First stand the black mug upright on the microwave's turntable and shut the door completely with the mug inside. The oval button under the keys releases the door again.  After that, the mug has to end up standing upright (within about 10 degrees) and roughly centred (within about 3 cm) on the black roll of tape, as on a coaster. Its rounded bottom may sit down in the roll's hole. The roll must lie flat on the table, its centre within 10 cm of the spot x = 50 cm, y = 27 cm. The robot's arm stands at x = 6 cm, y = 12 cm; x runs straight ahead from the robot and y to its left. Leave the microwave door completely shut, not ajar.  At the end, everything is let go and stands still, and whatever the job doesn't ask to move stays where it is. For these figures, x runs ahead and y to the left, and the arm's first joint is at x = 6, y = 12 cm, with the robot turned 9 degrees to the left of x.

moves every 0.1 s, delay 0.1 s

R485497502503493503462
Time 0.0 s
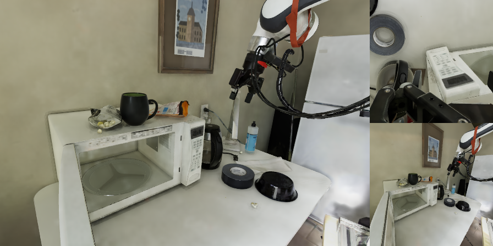C517 R552533426474597502419480445087e634456325

R470495503505486506462
R457493504507480509465
R450492506508477511475
R449491509509475512486
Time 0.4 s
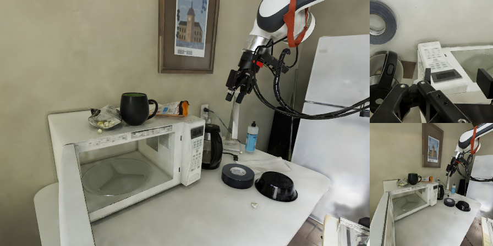C517 R544532426469595503428478434059e633456326

R449490511509475512500
R449489512509475511500
R448489512509475511500
R447488513510475511500
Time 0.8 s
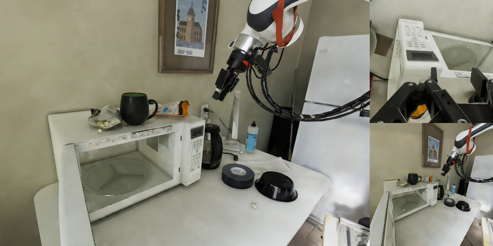C517 R530530426458591502449478417050e630455331

R446489513510475511500
R446489513510475511500
R446489513510475511500
R446489514510475512500
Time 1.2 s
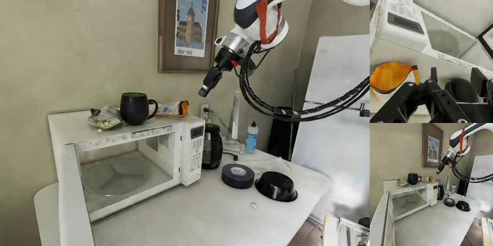C517 R515527427448585498473481406050e623455336

R446489514511475512500
R446489514511475511500
R446489513510475511500
R451489511509477510500
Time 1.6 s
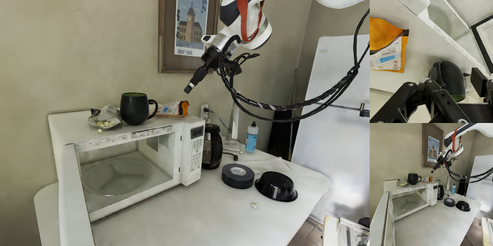C517 R500525430439579492498489401050e614456342

R456490511508479509500
R465491510506483507500
R472492508505486505500
R481493507503490503500
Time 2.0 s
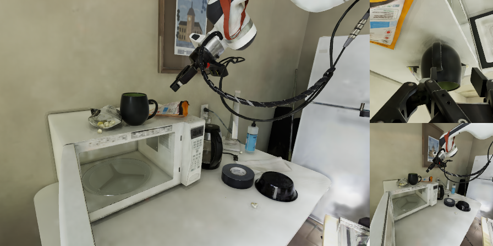C517 R489523431435575486517497402050e605459346

R489493505502494502500
R494494505501496502500
R497494503501497502500
R498495503500497502500
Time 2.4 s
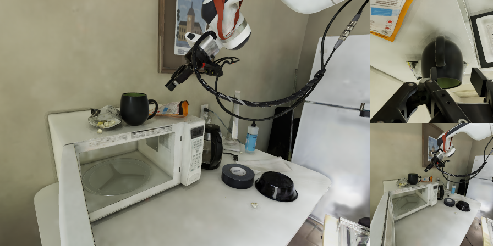C517 R486523432435574485522500402050e602460348

R498495502
R498496503
R499498503
R499500502
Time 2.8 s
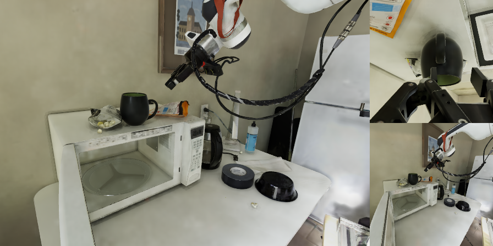C517 R485522432434573483524500403050e602460349

hold
hold
hold
hold
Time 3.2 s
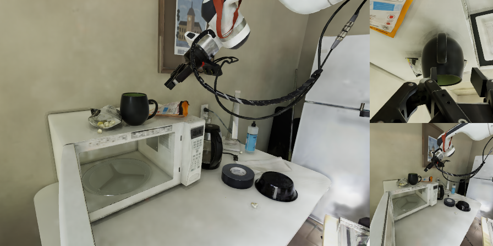C517 R485522433434573483525500403050e601461349

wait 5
R492517499500497499500
R485535500500494499500
R480546502501492498500
R478551506501492498500
R481542507501494498500
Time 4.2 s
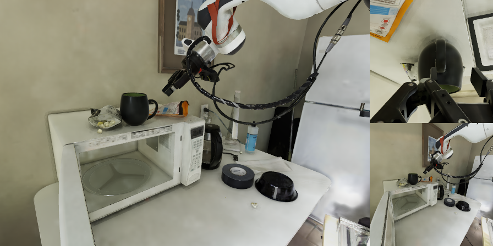C517 R482530432435573479530500405050e597462351

R484532507501495499500
R490516505501497500500
R494505504
R497499503
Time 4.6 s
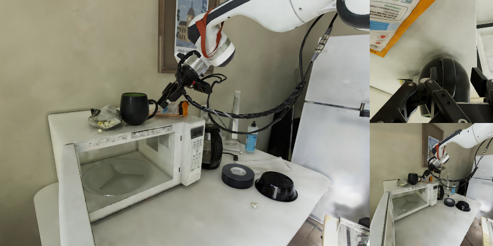C517 R478540433437574477534500406050e591466355

R498497501
R498498501
hold
hold
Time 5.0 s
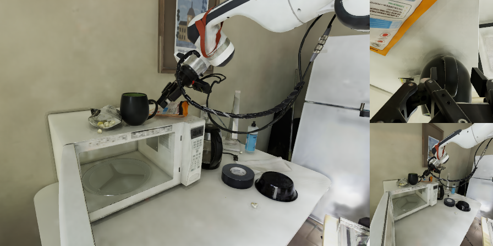C517 R478540434437574477535500406050e590467355

hold
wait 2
R493508498
R487514495
R481518493
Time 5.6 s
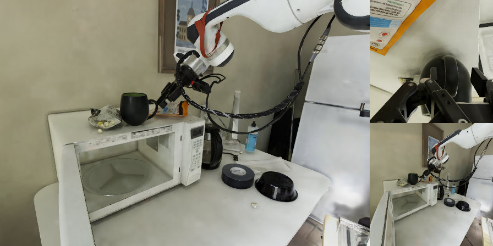C517 R477540433437574476535500406050e590467356

R478519494
R477518497
R478516498
R484510500
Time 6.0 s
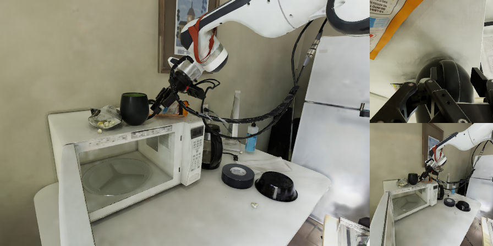C517 R472546430438574474536498407050e587469357

R489505501
R493501503502502500460
R495499503502502500460
R497499502502502500460
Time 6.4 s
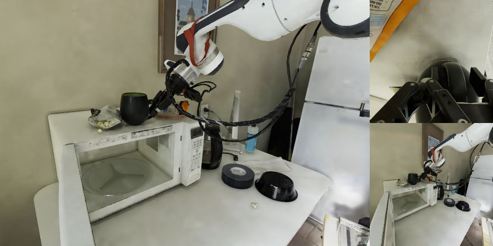C517 R469548430438574475536499407042e585470357

R498500500501501499463
R499501499500501499473
R500501499500501499481
R501501499500501499481
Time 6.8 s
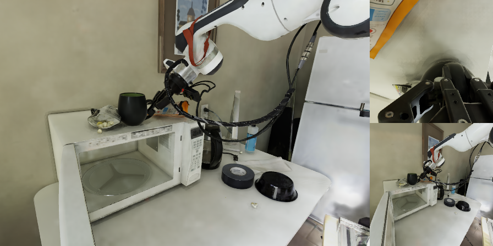C517 R468547430437574476536500407018e585470357

R501501500499501499481
hold
R502501500
R502501500
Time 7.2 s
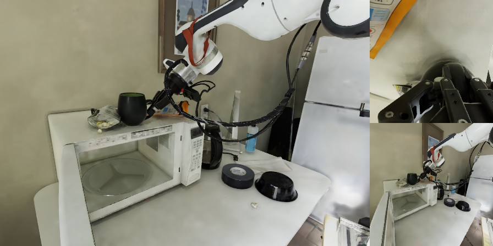C517 R468547430437574477535500406018e584470357

R502501500
R502493500
R502485500
R508473496500501500490
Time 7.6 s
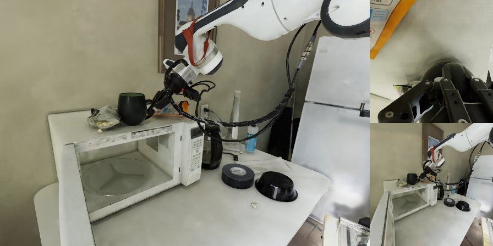C517 R468547430437574477534499406018e585470357

R515462492
R530463482500504501490
R544468471500507502490
R556477462500509502490
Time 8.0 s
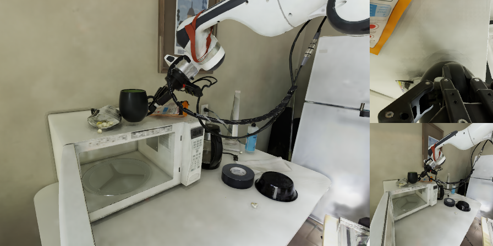C517 R470543430438575479531499405018e588468354

R563484455500509502490
R567487452500509503490
R568488451500509503490
R567488451500510503490
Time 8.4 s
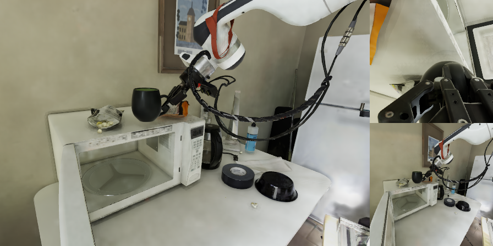C517 R485541422436575486521499402018e602460346

R566488450500510503490
R559487453501508503490
R553487457501507503490
R543486465502505503490
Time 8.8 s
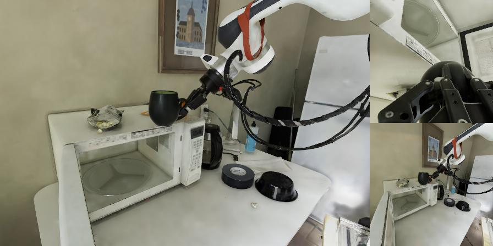C517 R501542412434575492510498401018e620455337

R535487472502504503490
R525487482502503502490
R516488489503502502490
R510488494503501501490
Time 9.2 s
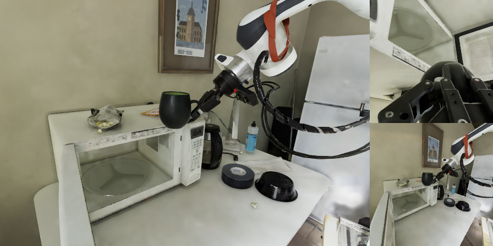C517 R509541405433574494506497400018e631455331

R506489496503500501490
R505489497
R505488498503499501490
R505489498
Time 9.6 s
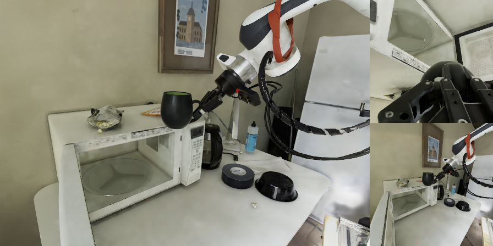C517 R510541404433574495505498400018e633456330

R504491497
R503495497
R501499498
R500502499
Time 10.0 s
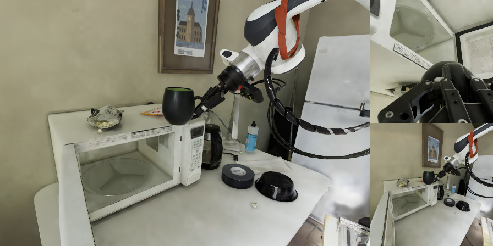C517 R511538404432573497506501400018e636456328

R499503500
R498502501
R498501501
R498501502
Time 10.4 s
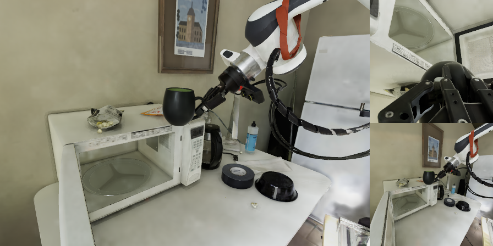C517 R512538403432573496506500400018e636456328

R498501502
R498501502
R498501502
R498500502
R498499502
R498499501
R498499501
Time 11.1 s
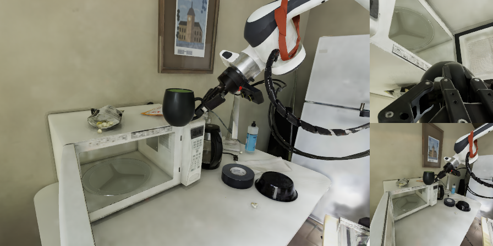C517 R511539404432574496506500400018e635456328

R499499500
hold
hold
hold
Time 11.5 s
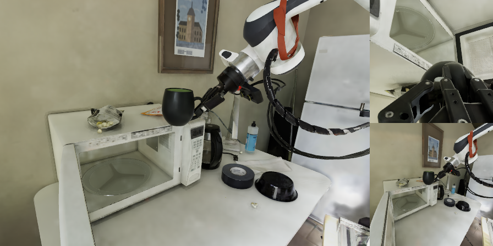C517 R511539404433574496506500400018e635456328

hold
R498514497499501500490
R496529495
R494543493
R495540494501502500490
R495543496502502500490
R495544496503503500490
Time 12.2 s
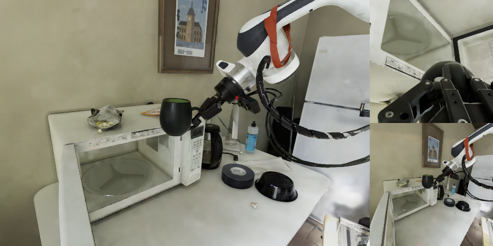C517 R509548402433574495505497400018e631455331

R495547496503503501490
R498539497503502500490
R499541498503502499490
R499543498503502499490
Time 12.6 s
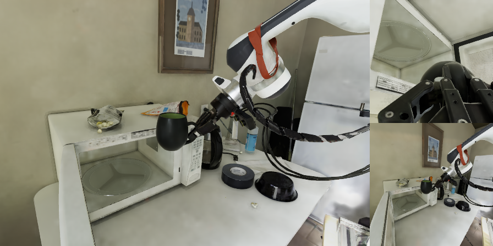C517 R507560400433574496503497400018e624455335

R497547498503503500490
R499539499504502499490
R498541500504502498490
R497542501504502498490
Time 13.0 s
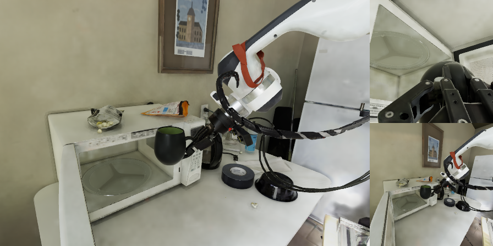C517 R506572397432574496502496400018e615456338

R496546501504503499490
R498539503504503498490
R496541504504503498490
R492543505504504498490
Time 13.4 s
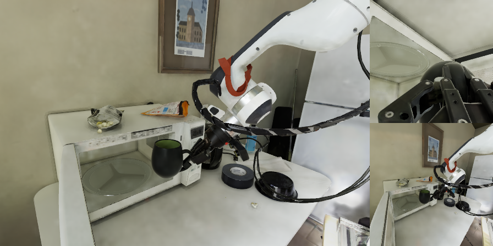C517 R504583396432573498500497400018e605458340

R489546504504505498490
R492539503503503498490
R485537506503505498490
R478533510503507499490
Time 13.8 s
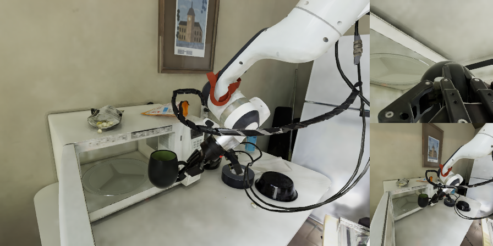C517 R500594396432573501495498400018e594462342

R470532514503509499490
R477527512503507498490
R475523515503508498490
R473519519503510498490
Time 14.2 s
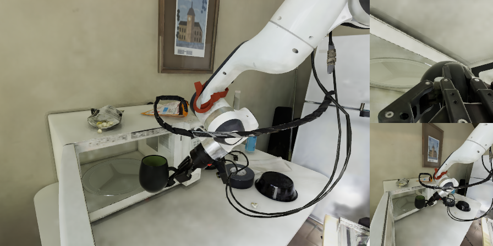C517 R491601399431572506488497401018e583467344

R468515523504512499490
R476512519504510498490
R475512520504511497490
R474513522504512497490
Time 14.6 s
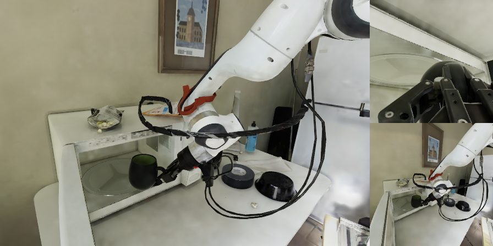C517 R480603404429570513479497402018e574473345

R471512524503514497490
R478512521503511496490
R481515519503511496490
R485517518502510496490
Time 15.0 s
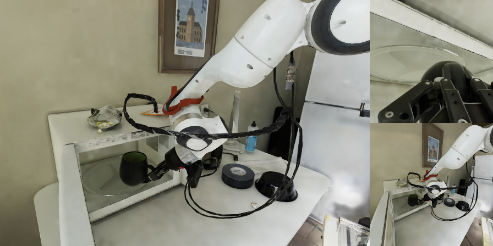C517 R469604409430568520471498404018e567479345

R488517517502510496490
R491516515501509496490
R495514513501509496490
R500512510501508496490
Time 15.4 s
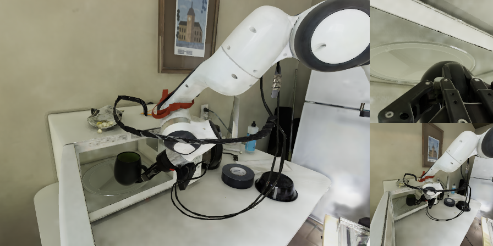C517 R463607412430568524465497406018e561485345

R505512508502506496490
R509513506502505495490
R511514505502504495490
R511515504501504495490
